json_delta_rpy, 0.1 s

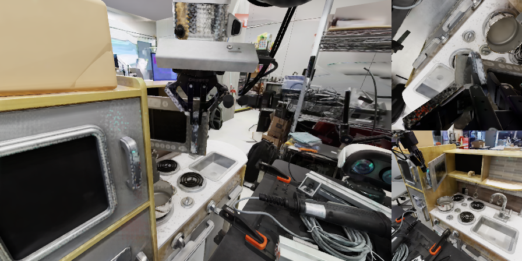R 468 132 433, 20 -23 -95, 73 68 -1, 17. Camera 232 406 544, 60 -71 -36, -75 -66 5

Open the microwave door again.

{"arm": {"position": {"x": -1.0, "y": 2.8, "z": 0.0}, "rotation": {"roll": 0.0, "pitch": 0.0, "yaw": -0.7}, "grip": 0.00}}
